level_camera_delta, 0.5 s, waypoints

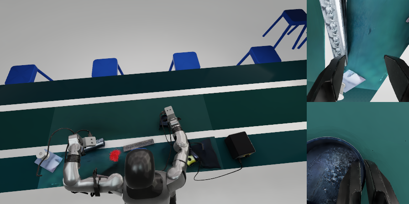R 99 1130 544, -5 81 59, 94 -15 29, 6. L -417 1006 283, -9 100 -3, 31 0 -95, 51. Camera 1153, -1 86 51, 100 2 0

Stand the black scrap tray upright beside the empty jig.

R501450499500500499494 L500500500500500500501
